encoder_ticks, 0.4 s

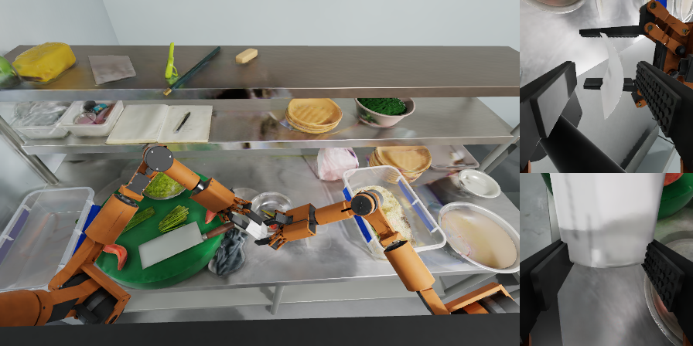R joints 126 -76 -119 -83 62 78 -48, 426 -28 157, 16 70 -70, 98 -22 0, 53. L joints -114 -97 123 -93 -49 93 -35, 431 -1 211, -15 -70 -70, -15 -68 71, 52. Torso joints 54. Base. Camera 58 1 853, 66 -4 -75, -3 -100 2
3479,1180,697,1105,2758,2932,1499,53,752,948,3448,991,1489,3104,1650,52,54,0,0,2048

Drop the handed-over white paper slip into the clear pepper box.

3479,1180,697,1105,2758,2932,1499,42,751,959,3468,993,1482,3086,1645,53,54,0,0,2048
